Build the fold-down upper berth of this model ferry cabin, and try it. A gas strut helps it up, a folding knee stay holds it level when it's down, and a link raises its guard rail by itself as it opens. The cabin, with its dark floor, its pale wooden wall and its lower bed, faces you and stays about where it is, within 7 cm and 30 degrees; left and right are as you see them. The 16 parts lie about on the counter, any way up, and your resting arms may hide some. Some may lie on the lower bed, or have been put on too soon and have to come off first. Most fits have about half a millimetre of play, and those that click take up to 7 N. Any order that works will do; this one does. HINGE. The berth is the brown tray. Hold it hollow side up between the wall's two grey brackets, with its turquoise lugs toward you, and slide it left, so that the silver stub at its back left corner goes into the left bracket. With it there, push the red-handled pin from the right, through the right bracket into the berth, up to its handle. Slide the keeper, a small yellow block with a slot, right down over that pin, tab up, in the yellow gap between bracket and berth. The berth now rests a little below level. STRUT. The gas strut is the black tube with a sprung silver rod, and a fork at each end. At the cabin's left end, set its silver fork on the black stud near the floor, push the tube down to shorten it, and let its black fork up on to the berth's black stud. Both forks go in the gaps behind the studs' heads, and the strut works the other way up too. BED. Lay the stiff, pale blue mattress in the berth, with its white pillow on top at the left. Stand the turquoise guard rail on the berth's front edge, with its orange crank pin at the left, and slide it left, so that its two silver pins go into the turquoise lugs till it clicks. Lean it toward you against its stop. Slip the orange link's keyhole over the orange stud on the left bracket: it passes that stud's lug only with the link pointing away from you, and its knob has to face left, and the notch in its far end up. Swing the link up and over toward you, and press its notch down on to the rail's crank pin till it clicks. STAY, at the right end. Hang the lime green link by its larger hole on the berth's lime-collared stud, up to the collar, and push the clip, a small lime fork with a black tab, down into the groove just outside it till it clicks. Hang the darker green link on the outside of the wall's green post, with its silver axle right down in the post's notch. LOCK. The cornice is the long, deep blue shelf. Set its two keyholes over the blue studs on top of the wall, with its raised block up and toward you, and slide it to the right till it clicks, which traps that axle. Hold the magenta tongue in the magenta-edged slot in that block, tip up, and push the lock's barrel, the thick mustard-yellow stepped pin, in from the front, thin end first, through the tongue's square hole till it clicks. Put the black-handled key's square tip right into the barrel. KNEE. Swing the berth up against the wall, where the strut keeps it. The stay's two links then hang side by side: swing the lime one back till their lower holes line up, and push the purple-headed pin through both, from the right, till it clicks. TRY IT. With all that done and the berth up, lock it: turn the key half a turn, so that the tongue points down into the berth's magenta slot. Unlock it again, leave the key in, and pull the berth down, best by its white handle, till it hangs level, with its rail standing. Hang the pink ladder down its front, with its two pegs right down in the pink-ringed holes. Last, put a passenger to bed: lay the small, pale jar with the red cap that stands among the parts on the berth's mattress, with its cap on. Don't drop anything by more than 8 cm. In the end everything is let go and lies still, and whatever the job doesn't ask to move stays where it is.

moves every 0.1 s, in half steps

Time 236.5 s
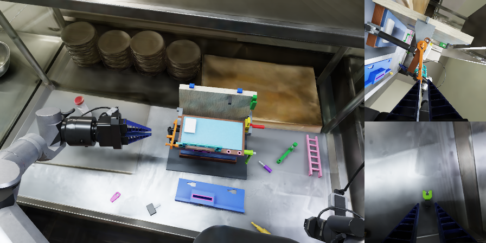C560 R600712277510595529595500468031e630618212 L475669339599509507506408540015e404629283

R502506501
R502506501
R502506501
R502506501
R502504499
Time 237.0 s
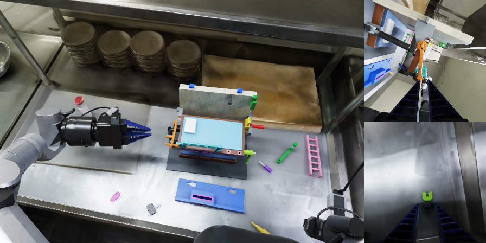C560 R600713277510595529595500468031e630620213 L475669339599509507506408540015e404629283

R502502499500502500469
R502502499500502500469
R502500501500500500483
R502500499500500500492
R502502499500502500492
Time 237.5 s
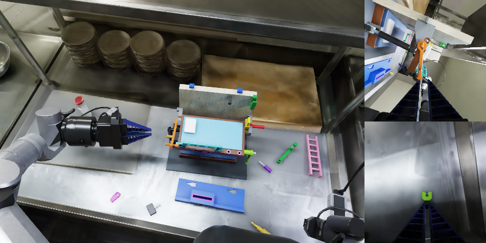C560 R600713277510595529595500467009e630619212 L475669339599509507506408540015e404629283

R500502500500502500492
hold
hold
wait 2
R502500499e500500500
R504498501499508502492e501498502
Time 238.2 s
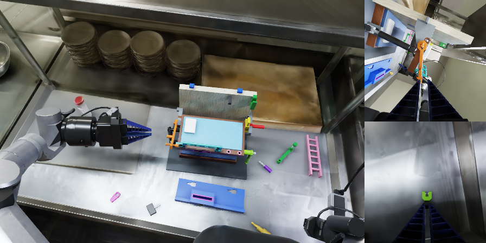C560 R600713277510595528594501466009e630620213 L475669339599509507506408540015e404629283

R509494502495518505492e499498504
R514488505492528510492e500498506
R511480511492534515492e500496506
R507472517493538519492e500496508
R497462521494542522492e500494508
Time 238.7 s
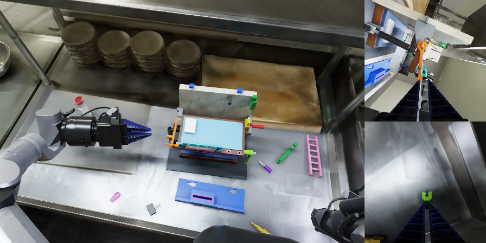C560 R601709278503598518579508440009e630619214 L475669339599509507506408540015e404629283

R489452528493546527492e500494508
R480442534494546531492e499494511
R473430538495544535492e498494509
R463420541496542538492e498492509
R459410546496540540492e498492509
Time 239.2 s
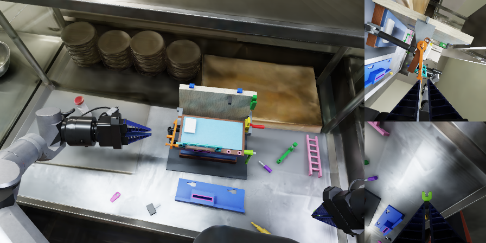C560 R593693285477597513544522413009e630617216 L475669339599509507506408540015e404629283

R458402544496534540492e498492509
R458398544501528541492e500494506
R461398541502524539492e499494504
R468406534501520535492e499494504
R474416528501514529492e499496504
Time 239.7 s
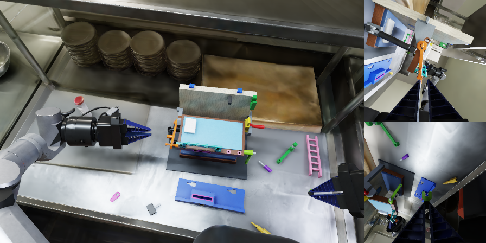C560 R582668294449584520513530406009e629616218 L475669339599509507506408540015e404629283

R482436519501510520492e499496504
R489460511501506512492e501498502
R497482505e500498500
R499492502
hold
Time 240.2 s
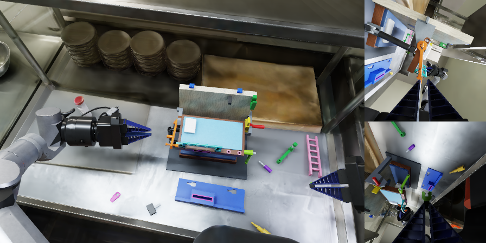C560 R580661296444580522507531405009e629616219 L475669339599509507506408540015e404629283

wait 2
R498498507501500504492e501506502
R494498522502502514492e502526514
R486500541502506524492e499552529
R476502558501508535492e495574543
R465506569497508542492e485586560
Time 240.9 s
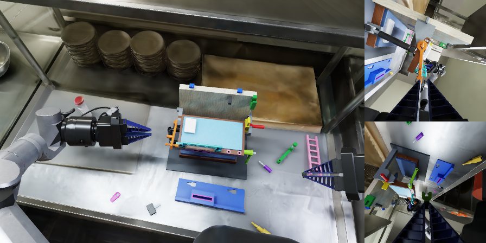C560 R577661304432569525499533406009e629625224 L475669339599509507506408540015e404629283

R451512573492508546492e473588571
R438518570490504546492e462586574
R426522565487500545492e450580577
R421522554486498539492e445568573
R423518543486496533492e444554563
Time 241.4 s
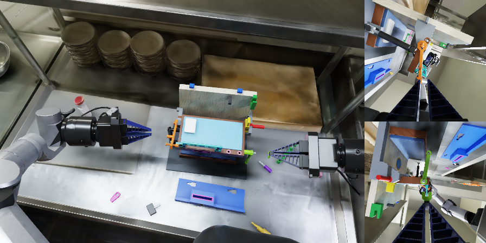C560 R558666322409537520486518403009e618647244 L475669339599509507506408540015e404629283

R435516530488496524492e453536548
R459510517491498513492e470520529
R486502508e489506511
hold
hold
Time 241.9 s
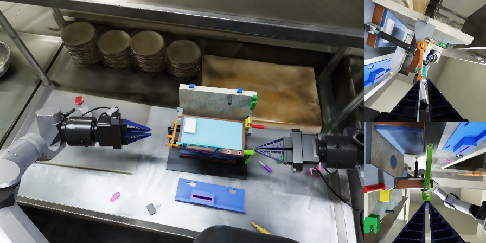C560 R551668325406531517486512402009e612652250 L475669339599509507506408540015e404629283

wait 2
R502500499
R504502499
R506502498
R504504499
R502504499
R502506499
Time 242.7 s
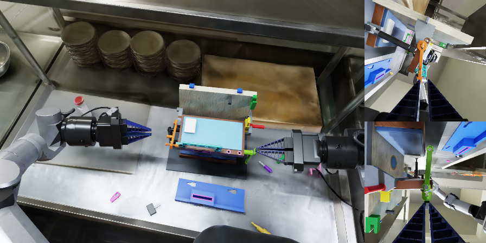C560 R552669325406531517486512402009e612652250 L475669339599509507506408540015e404629283

R501506502
R498506501
R496506501
R496504501
R498506501
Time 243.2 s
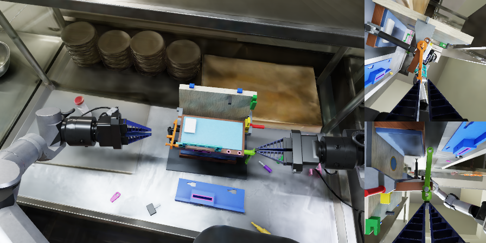C560 R551670325406530517486512402009e611652250 L475669339599509507506408540015e404629283

R500506500
R500504500
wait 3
R500504500
R500506500
R500504500
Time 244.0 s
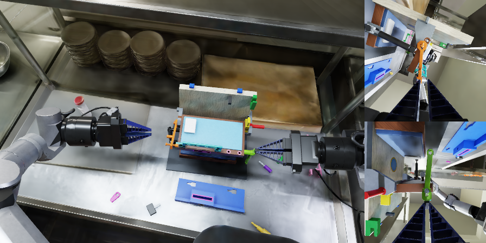C560 R551671325406530517486512402009e611652250 L475669339599509507506408540015e404629283

R500504500
R500504500
R500504500
R500504500
R500506500
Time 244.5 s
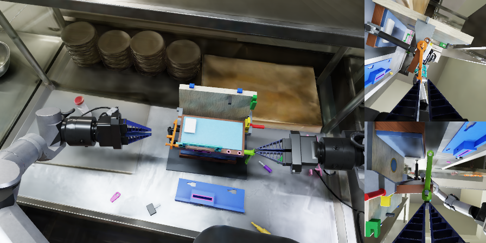C560 R551671325406530517486512402009e611653250 L475669339599509507506408540015e404629283

R501506502
R500506500
R500508500
R500508500
R500508500
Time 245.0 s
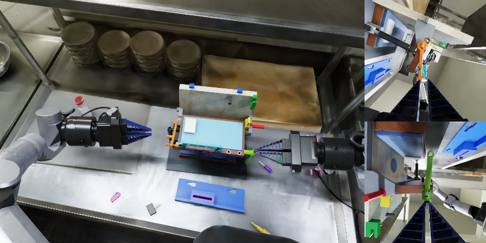C560 R551671325406530517486512402009e611653251 L475669339599509507506408540015e404629283

R500508500
R500508500
hold
hold
R500500500500500500514
R500500500500500500509
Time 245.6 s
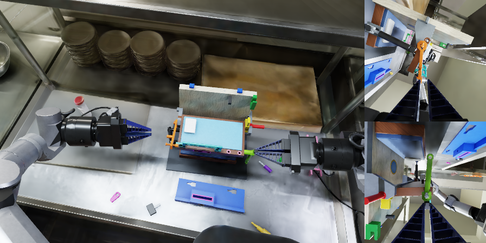C560 R551673325406531517486512402014e611653250 L475669339599509507506408540015e404629283

R500500500500500500506
hold
hold
hold
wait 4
R519512495507496486500e507484502
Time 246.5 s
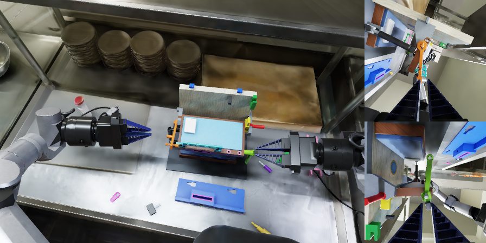C560 R552673325407532516487513402018e612651250 L475669339599509507506408540015e404629283

R572542483518486452500e524450504
R647560469527476416500e539412500
R706548457526472402500e545394490
R715518451516476413500e537400482
R653498461506484445500e521434484
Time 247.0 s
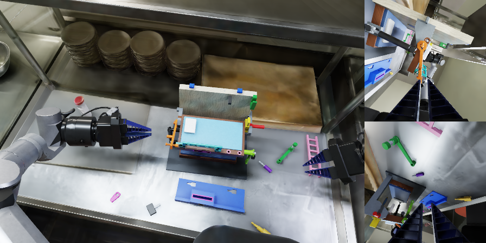C560 R593684315446583511524528407018e620633248 L475669339599509507506408540015e404629283

R562494483501494479500e507472496
R512498497
hold
hold
hold
R497512503498498494500e497500505
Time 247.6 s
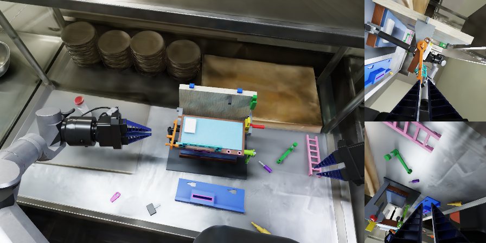C560 R598684314451586510527526407018e619630249 L475669339599509507506408540015e404629283

R485540514495494481500e485504523
R470570529493484465500e469508546
R459582542495474450500e453506564
R461576556502470439500e444500569
R460556567511464439500e439494566
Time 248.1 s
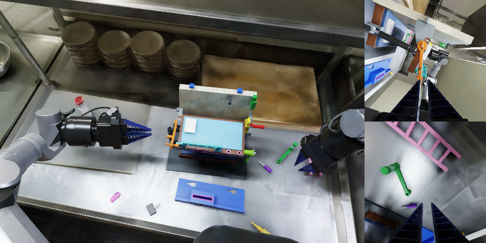C560 R592702325489599503550509414018e610630260 L475669339599509507506408540015e404629283

R463536570516464444500e437490560
R468516565517468454500e446488546
R478504541511478472500e464492528
R490500517505492488500e487496512
hold
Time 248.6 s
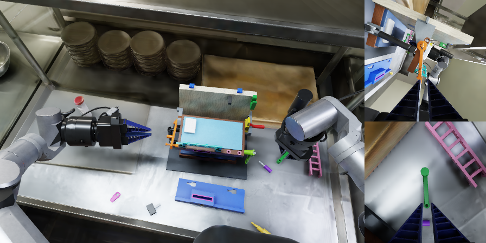C560 R587705335515598513566500425018e601629269 L475669339599509507506408540015e404629283

hold
hold
hold
hold
hold
hold
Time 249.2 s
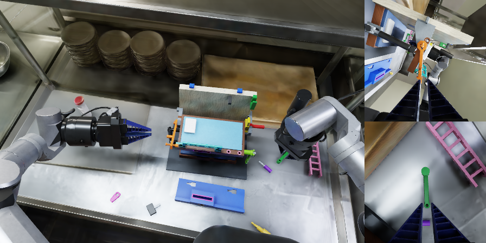C560 R587705335515598514566500425018e601629269 L475669339599509507506408540015e404629283

R500508500500500500514
R500514500499500502514
R502516499499500502508
R504510499
R501510498
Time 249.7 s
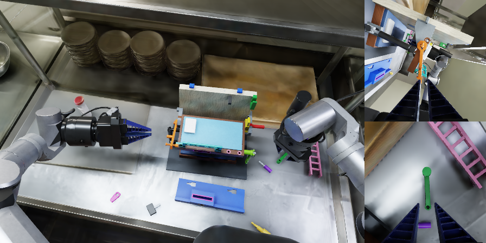C560 R586707336514598514566501425030e601630269 L475669339599509507506408540015e404629283

R502512499
R502514499
R504512499
R503510497
R504508499
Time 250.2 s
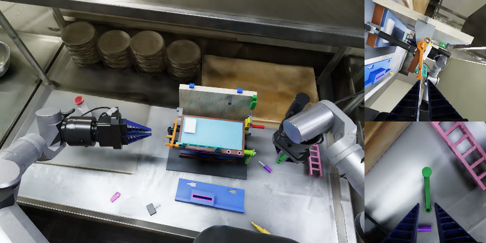C560 R586709336514598514566501425030e600631269 L475669339599509507506408540015e404629283

R504508499
R504508499
R504508499
R502508499
R504508499
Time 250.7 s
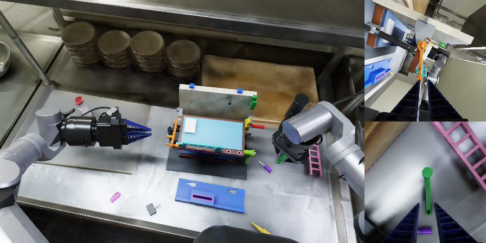C560 R586711336514598514566501425030e600632269 L475669339599509507506408540015e404629283

R504508499
R504508499
R503508497
R503506497
R504504499
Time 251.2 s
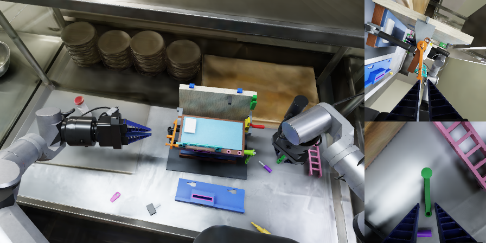C560 R586712336514598514566501425030e600632269 L475669339599509507506408540015e404629283

R502504499
R502506499
R502508499
R504508499
R504506499
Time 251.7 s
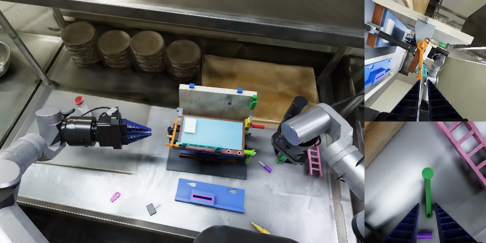C560 R586713336514598514566501425030e600633269 L475669339599509507506408540015e404629283

R503504497498500501470
R503502497498500501470
R503502497498502501483
R502502499500502500492
R501502498500500500491
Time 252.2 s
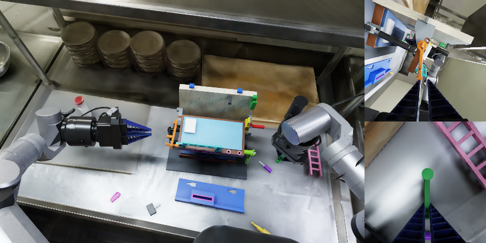C560 R587713336514598513566501425010e600633270 L475669339599509507506408540015e404629283

R501502498500500500491
hold
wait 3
R500486500e500492500
R500456500e504478501
R499444502e504474501
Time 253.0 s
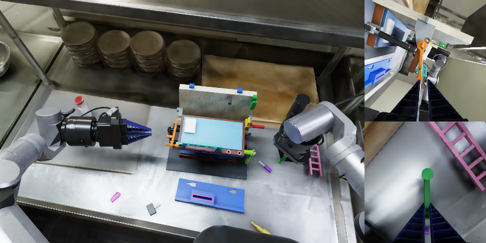C560 R587709335515598512566500425010e600631269 L475669339599509507506408540015e404629283

R496462509e501484502
R497488505
R499496502
R499496502
R499494504
R499494504
R499496502
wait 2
R502496508502498499491e500498500
R512492522510496497491e507496496
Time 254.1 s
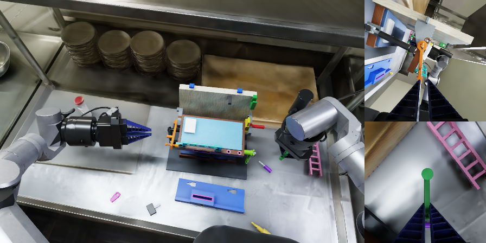C560 R587706337514598515567501426010e601629269 L475669339599509507506408540015e404629283

R527486540522496496491e519492487
R540478556529492494491e529488478
R546468564535488493491e533486475
R546454573541482491491e539484467
R544440573544478488491e542480462
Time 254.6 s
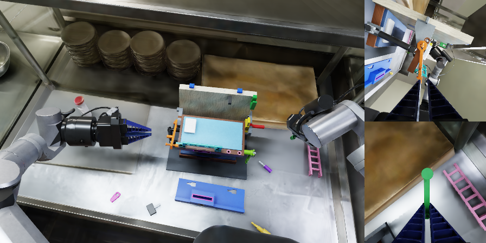C560 R598696354517587547575520437010e609625262 L475669339599509507506408540015e404629283

R536428567546476488491e542478456
R526418557548470487491e543476451
R512414544546468486491e540476448
R496414530542466487491e536476449
R481416515538464488491e532476448
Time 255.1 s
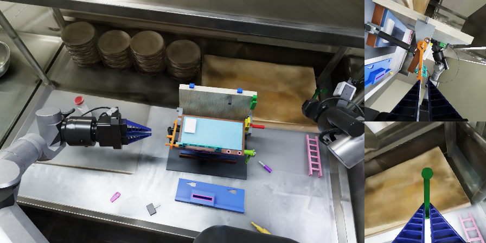C560 R602675367509560580590530468010e618619251 L475669339599509507506408540015e404629283

R473424501534464487491e528476449
R464434489530466488491e523478453
R462446481525470491491e518480458
R465460478519474493491e513484463
R472472481513480494491e509490473
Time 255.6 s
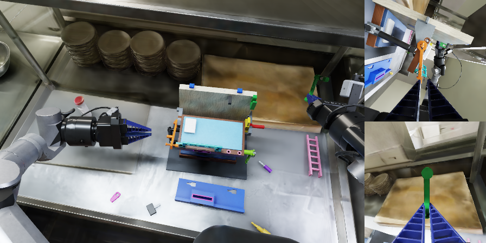C560 R595657366488536593597525503010e624614239 L475669339599509507506408540015e404629283

R482488486505488497491e506494484
R492498494e502498493
hold
hold
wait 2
R496498499502498499491e501502498
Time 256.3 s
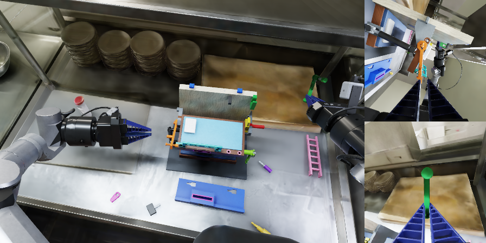C560 R592655364484534593597523509010e625613238 L475669339599509507506408540015e404629283

R488490501505494497491e500502500
R476480502510488491491e500500500
R462472504517480485491e500500500
R447466502522472482491e501500502
R432466495523466479491e499500502
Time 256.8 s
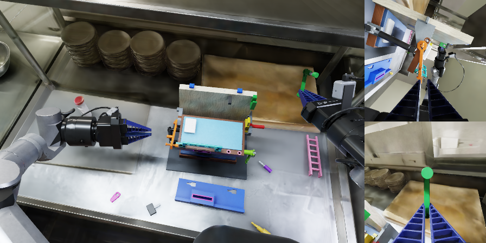C560 R585649364473525593596511525010e625613237 L475669339599509507506408540015e404629283

R417466485524460475491e499502502
R406472473528456472491e499502502
R398480461527452470491e499504502
R394496443527448468491e499502504
R394508427526444464491e499504502
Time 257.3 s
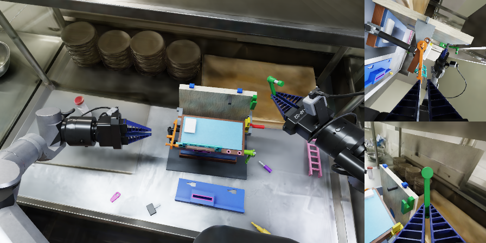C560 R557643354437514577571472564010e624613238 L475669339599509507506408540015e404629283

R398526413523440463491e499504504
R408542403521440461491e499502504
R424558394518440460491e499502504
R440570385516440459491e499502504
R462580388514442459491e499502504
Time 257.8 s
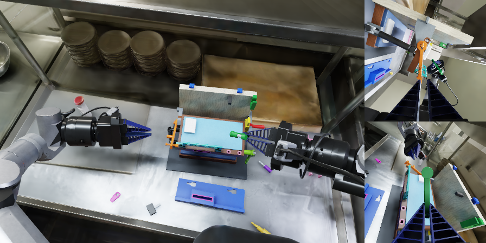C560 R538657326413533537512442580010e624614239 L475669339599509507506408540015e404629283

R481586389510444460491e499502504
R499588395506448461491e499502504
R515584403504452462491e499500502
R527578414503458464491e499500502
R535568429502464468491e499500502
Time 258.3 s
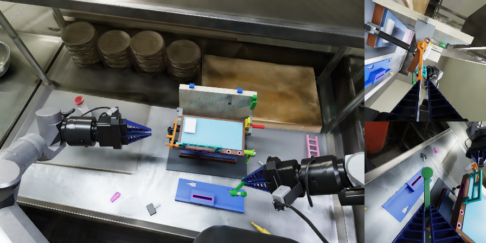C560 R541679301422562502457443570010e624614240 L475669339599509507506408540015e404629283

R536556441501468473491e499500502
R534544456500476477491e499502502
R525530469500482484491e501502502
R514518482500490492491e501500502
R504508493e500500500
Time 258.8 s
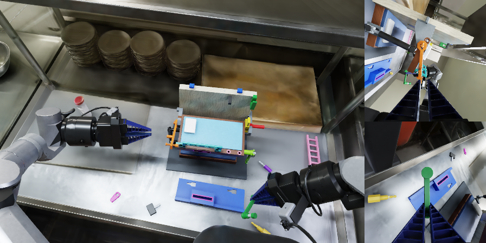C560 R547687292433573489437451561010e624614240 L475669339599509507506408540015e404629283

hold
hold
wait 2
L501500504498498501500e500500500
L505500509498496501500e499498498
L509498516498492499500e498498499
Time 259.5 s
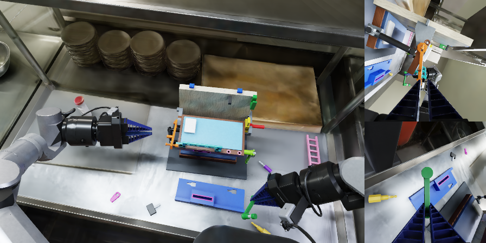C560 R547688292433573489437451561010e624614240 L476669341599509509505409541015e404628282

L513496526498488499500e498496499
L517498531498486499500e498496499
L519496539496482499500e498494499
L520496544494480500500e497494497
L521496546492478500500e497494497
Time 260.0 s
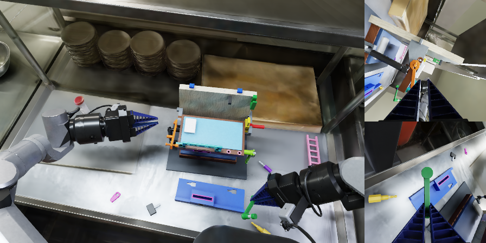C560 R547688292433573489437451561010e624614240 L480669351596510525498411545015e403627282

L519500549490476501500e497492497
L517506547488474501500e497492497
L517506547484472500500e497492497
L515510541482474501500e497492497
L514516538480474503500e497492497
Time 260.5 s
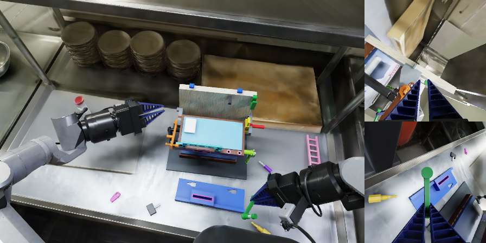C560 R547688292433573489437451561010e624614240 L483671363588516545488417554015e402626281

L511524532477472506500e495490495
L510528522475472507500e495490495
L509534510473474507500e497490495
L506540500471478508500e497490497
L503544489472480510500e497490497
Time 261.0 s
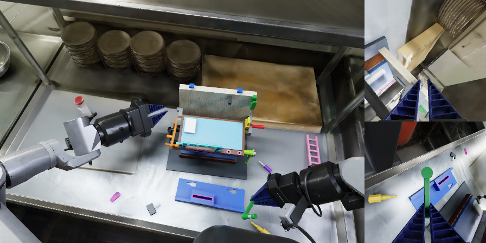C560 R547688292433573489437451561010e624614240 L484682368571537560477432570015e401623280

L501548479470480512500e495490495
L499550465469482515500e495490495
L498548455469484515500e495490495
L496550445469488517500e497490495
L492550438470490518500e497490497
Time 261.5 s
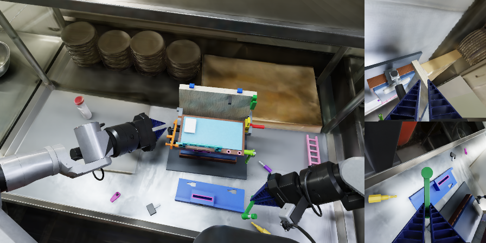C560 R547688292433573489437451561010e624614240 L482697358554564555473451583015e400621279

L490544432470492518500e497492495
L487538429472492518500e497492495
L487534429476494517500e497492495
L485530429478496518500e497492497
L484524434479498516500e497494497
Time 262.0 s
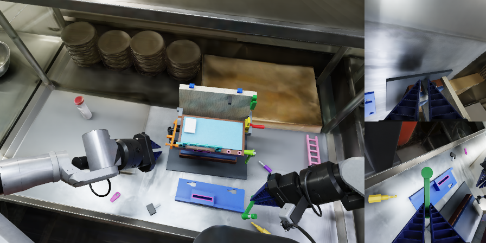C560 R547688292433573489437451561010e624614240 L478707340538583540474468591015e399619278

L484518440481500513500e497494497
L484514448485500514500e497496497
L487510458489500511500e499496498
L492506469491500506500e499496498
L493504483495500505500e499498498
